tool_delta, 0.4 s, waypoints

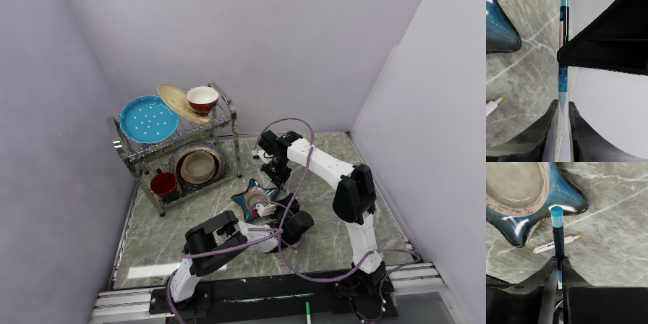R 122 724 459, -11 99 10, 70 0 71, 8. L 158 730 407, -4 22 98, 21 -95 22, 13. Camera 850, -2 78 63, 100 3 0

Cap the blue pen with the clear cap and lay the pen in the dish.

R485499500500493500492 L513499511500505501487
